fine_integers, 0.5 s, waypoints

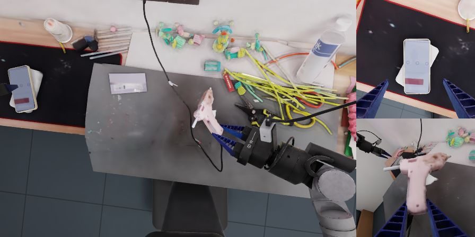R 275 -94 116, 43 86 -27, 63 -50 -59, 35. L 399 582 106, 36 8 -93, 21 -98 0, 103. Camera 307 -6 699, 0 5 -100, 0 -100 -5
27469,-9418,11635,-19094,-4318,-9404,3485,39894,58194,10554,-30275,-3156,-5841,10277

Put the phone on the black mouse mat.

27542,-9380,11636,-19040,-4311,-9493,0,41268,58212,5302,-30376,-3161,-5890,10310
